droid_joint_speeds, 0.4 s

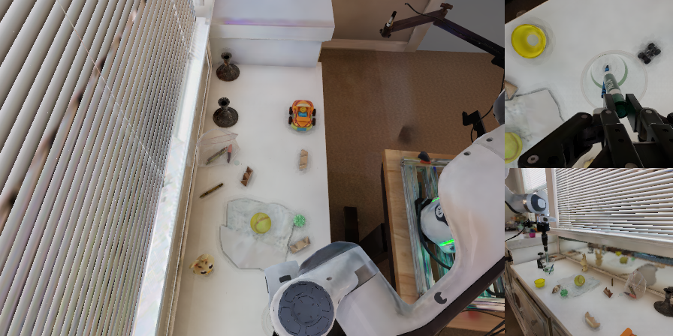R joints 18 13 16 -108 -5 119 61, 507 332 195, -2 -1 -100, 41 91 -1, 18. Camera 580 365 989, 4 -45 -89, -100 -9 0

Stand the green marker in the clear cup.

[0.00, 0.09, 0.00, -0.08, -0.04, 0.17, 0.03, 1.00]
